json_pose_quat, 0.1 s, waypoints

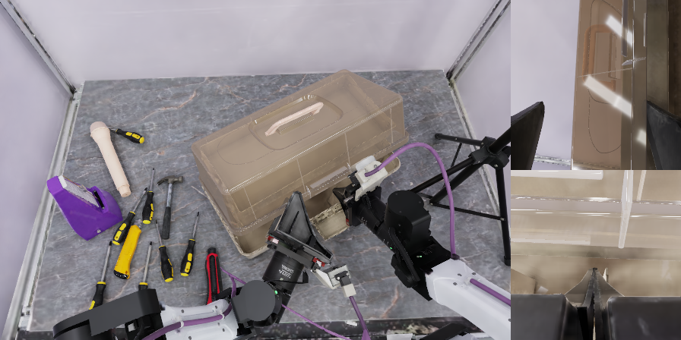R 335 -144 120, 82 48 -32, 51 -86 2, 0. L 261 -33 242, 85 -49 18, 25 7 -96, 88. Camera 28 37 842, 45 0 -89, -3 -100 -1
{"right": {"position": [0.335, -0.144, 0.120], "rotation": [0.148, -0.783, -0.221, -0.563], "gripper": 0.000}, "left": {"position": [0.261, -0.033, 0.242], "rotation": [0.446, -0.265, 0.581, -0.627], "gripper": 0.088}}

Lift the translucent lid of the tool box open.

{"right": {"position": [0.326, -0.147, 0.100], "rotation": [0.145, -0.807, -0.227, -0.526]}, "left": {"position": [0.280, -0.025, 0.276], "rotation": [0.446, -0.267, 0.580, -0.627], "gripper": 0.087}}
